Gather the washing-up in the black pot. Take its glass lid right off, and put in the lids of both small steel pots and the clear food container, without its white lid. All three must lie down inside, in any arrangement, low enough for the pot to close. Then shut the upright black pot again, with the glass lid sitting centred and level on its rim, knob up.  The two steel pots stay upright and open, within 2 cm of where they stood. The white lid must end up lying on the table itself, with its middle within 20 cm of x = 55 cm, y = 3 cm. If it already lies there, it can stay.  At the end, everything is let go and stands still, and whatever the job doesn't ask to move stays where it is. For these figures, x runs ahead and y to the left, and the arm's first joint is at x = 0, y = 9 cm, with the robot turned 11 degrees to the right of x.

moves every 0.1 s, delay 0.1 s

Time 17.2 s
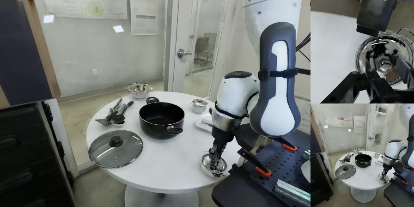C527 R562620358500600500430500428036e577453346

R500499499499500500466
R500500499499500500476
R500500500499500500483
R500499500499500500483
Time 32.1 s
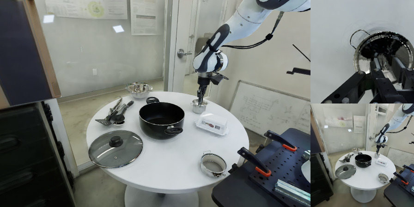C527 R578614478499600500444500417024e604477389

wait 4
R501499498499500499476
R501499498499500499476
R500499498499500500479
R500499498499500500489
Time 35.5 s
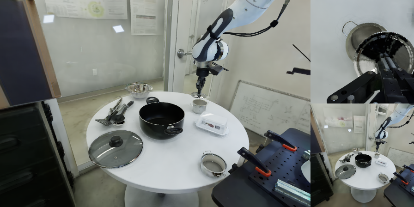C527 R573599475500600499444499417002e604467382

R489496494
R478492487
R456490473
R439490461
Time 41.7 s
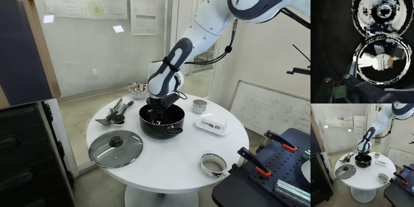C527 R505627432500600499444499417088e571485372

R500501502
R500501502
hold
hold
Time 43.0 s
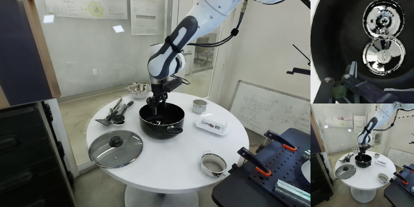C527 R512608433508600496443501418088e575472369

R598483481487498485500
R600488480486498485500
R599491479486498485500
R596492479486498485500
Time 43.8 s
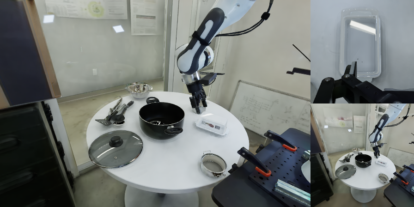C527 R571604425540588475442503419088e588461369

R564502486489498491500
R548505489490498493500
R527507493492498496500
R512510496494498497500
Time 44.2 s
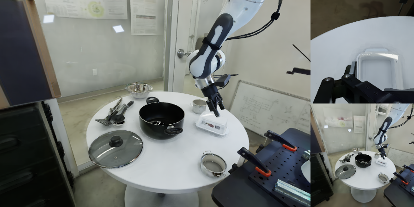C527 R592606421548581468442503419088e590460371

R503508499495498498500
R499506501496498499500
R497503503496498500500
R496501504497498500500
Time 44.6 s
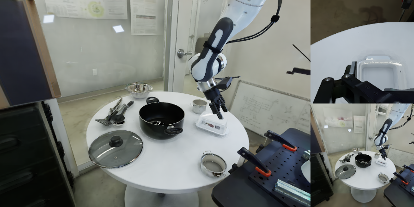C527 R595608419550580466442502419088e590462372

R495500505497498500500
R495500505497498500500
R496500504497498500500
R497501503
R498501501
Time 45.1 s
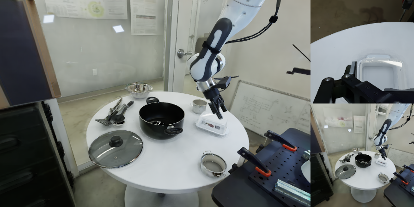C527 R594608420551579466443501418088e590463372

hold
hold
hold
hold
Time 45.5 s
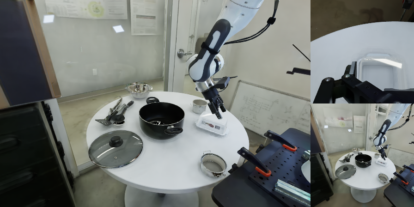C527 R594608421551578465444500417088e589464373

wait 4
R500505498
R501511497500501500500
R501515497
R501518498
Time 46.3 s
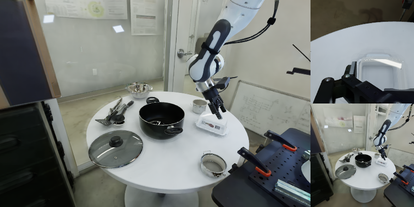C527 R594609420551578465444500417088e590464373

R500519500
R498519502
R497519503502501502500
R497519504503502502500
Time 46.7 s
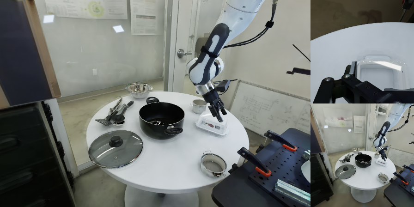C527 R595612419552577463444499417088e589466375

R497518504503502502500
R497516504502502501500
R496516503502502501500
R496517503502502501500
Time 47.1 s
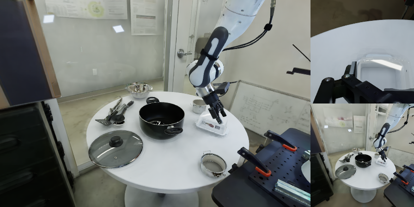C527 R595615419552577464444499417088e588468376

R496516503503502501500
R496514503503502502500
R496511503503502502500
R496509503503502501500
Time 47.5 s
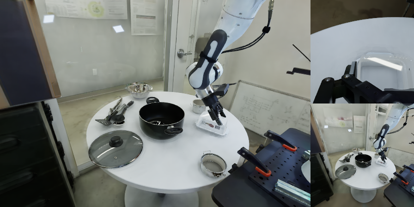C527 R595617419552577464444499417088e588470377

R496507502503502501500
R496507502503502501500
R497507501502502501500
R498505500
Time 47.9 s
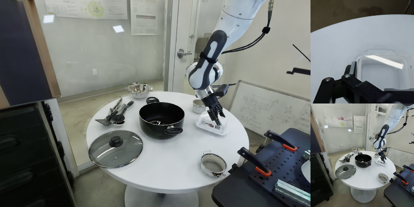C527 R594618420551578464444499417088e588470377

R499503500
hold
hold
hold
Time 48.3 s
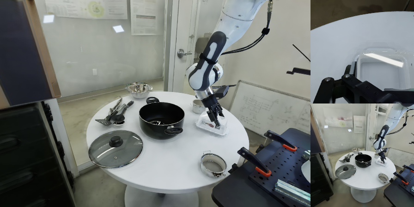C527 R594619420550579465443500418088e587471377

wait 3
R501499500500500500460
R501499500500500500460
R501499500500500500460
R501499500500500500460
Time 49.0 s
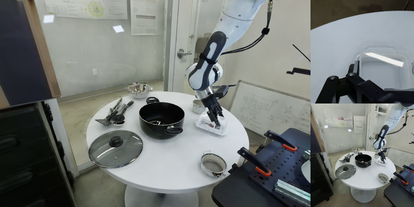C527 R594619420550579465443500418080e587471377

R501499500500500500460
R501499500500500500460
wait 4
R499493499505500507490
R498486499509500514490
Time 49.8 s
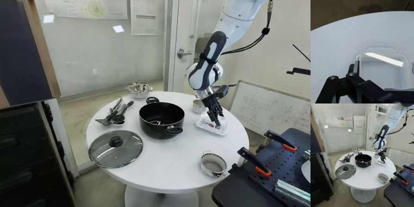C527 R594619420550579465442500418080e588470377

R498485499513500520490
R500484496515499524490
R501485492515499525490
R501485488515499525490
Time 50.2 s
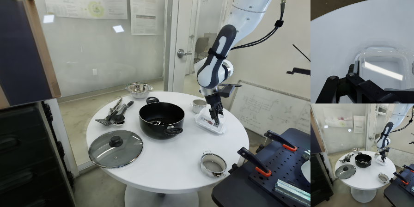C527 R593618424535591476442501419080e593463375

R499487486515499525490
R497488487515498525490
R497489488515498524490
R497490490516498524490
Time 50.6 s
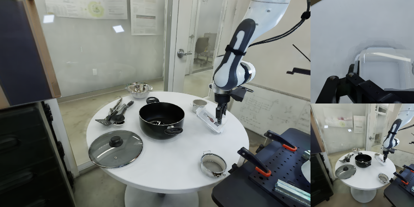C527 R593618423511599493441501419080e604456373

R497492491516497524490
R498493493516497523490
R498494495516498523490
R497497496516498523490
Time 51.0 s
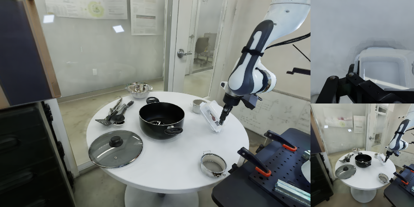C527 R593617422487599509441500419079e620456376

R494503497512497517490
R491509497507497511490
R487517499504496506490
R483521501503496504490
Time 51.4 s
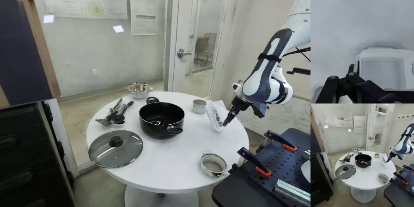C527 R596618421473594520440500420079e636462381

R483523504502496503490
R486527503501496502490
R488525502500496501490
R491523500499496500490
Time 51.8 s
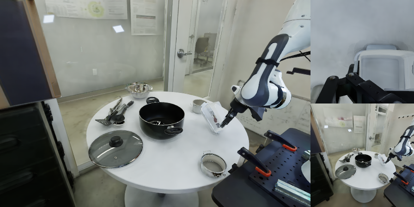C527 R593620422471593523440501420080e636465384

R492511498498496500490
R493500498498496500490
R491499499493496493490
R489499500488496486490
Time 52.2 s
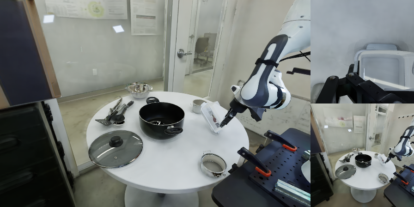C527 R593620423471593524440502420080e634465384

R488498501483497480490
R487498501481498476490
R487498500481499475490
R489498499481499476490
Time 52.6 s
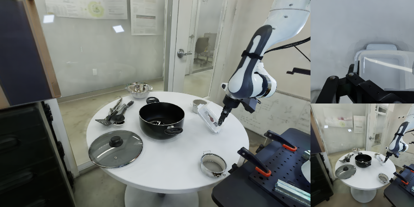C527 R591619424488599510442501418080e618458378

R493491498487500483490
R497483499492500490490
R503469499496501495490
R506455499497501498490
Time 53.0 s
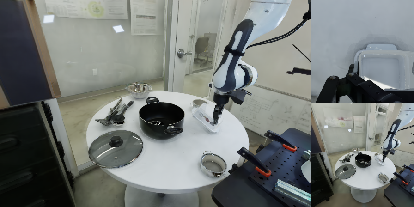C527 R587617424504600498443500418080e602455372

R504460498
R501469495
R500481490
R501490489
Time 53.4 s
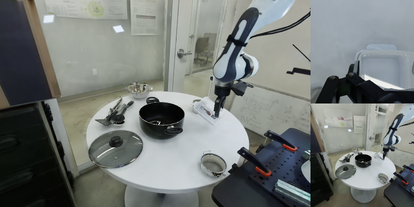C527 R588609427505600497442500419080e604450367

R501494489
R500495492
R499495496
R499496499
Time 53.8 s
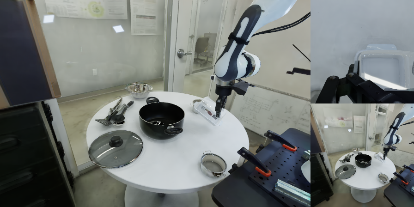C527 R589608424505600495442499419080e605449365

R500497500
R500499501
hold
hold
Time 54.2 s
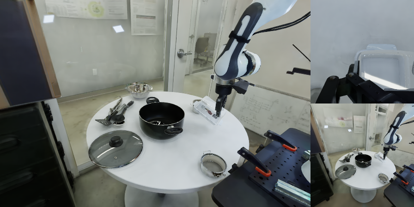C527 R588606424505600495443499418080e605448364

hold
hold
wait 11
R501504502503494504490
R501506502506488508490
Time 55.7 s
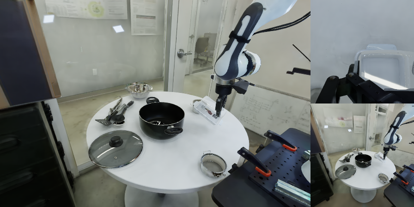C527 R588606424505600495443499418080e606448365

R503508503508483512490
R506509502508481515490
R508509503508481516490
R509509506508481517490
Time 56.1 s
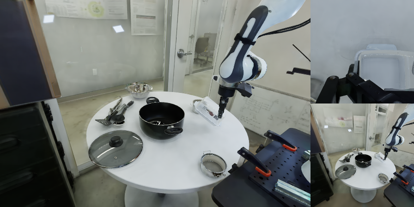C527 R589609424495600501456499410080e613449368

R509509507508481517490
R508509508507481518490
R506510508507481518490
R505510509507481519490
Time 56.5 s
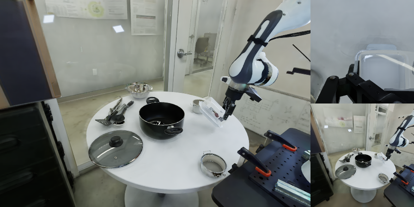C527 R594611425479598503474497404080e633453373

R502510510506481519490
R499510512506481520490
R495510512504480520490
R493509512503480520490
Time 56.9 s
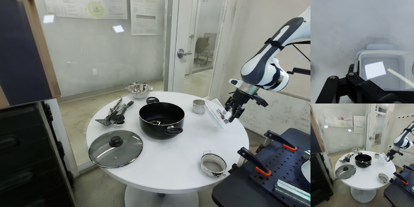C527 R598614425463593500493497400080e655461374

R491510512502486515490
R490512512502492511490
R488509510502495506490
R488507507502497504490
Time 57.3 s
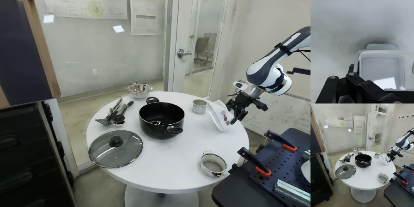C527 R598618426452587496505498400080e670471373

R491506505502497502490
R495507505502497501490
R496508505502498501490
R498510505
